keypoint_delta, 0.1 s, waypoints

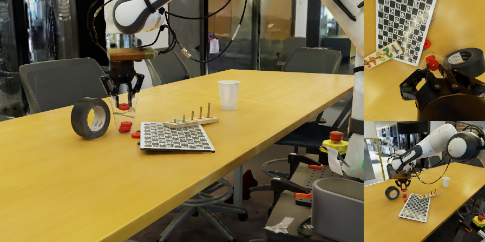R -187 253 1327, 1 100 1, -93 1 -37, 36. Camera 349, 0 23 97, 100 2 0

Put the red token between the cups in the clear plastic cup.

R502507500471501488529500512
